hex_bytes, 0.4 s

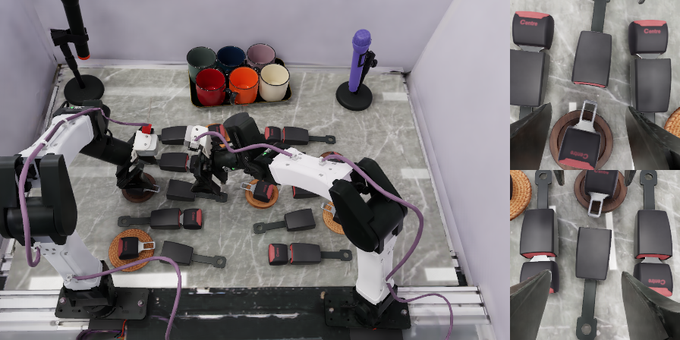R -93 846 459, -88 47 1, 2 1 100, 69. L -202 855 469, 80 60 0, 2 -2 -100, 70. Camera 963, 5 87 49, 100 -6 0

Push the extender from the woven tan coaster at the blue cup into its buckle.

7F152A8417BA8CD8113A4740AB174B8337677953B3
